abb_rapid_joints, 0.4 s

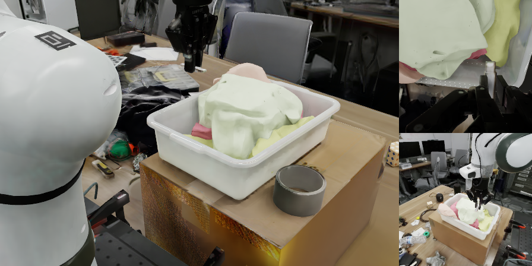R joints 7 -14 12 -144 3 131 -79, 411 141 465, -1 -1 -100, -99 -12 2, 13. Camera -128 -355 727, 65 58 -49, 66 -75 0
MoveAbsJ [6.9,-14.1,12.1,-144.4,3.2,130.8,-79.5], vmax, fine, tool0;
g_MoveTo 13.3;

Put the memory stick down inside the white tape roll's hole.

MoveAbsJ [-1.6,-20.7,0.7,-149.6,0.4,130.1,-91.4], vmax, fine, tool0;
g_MoveTo 0.0;
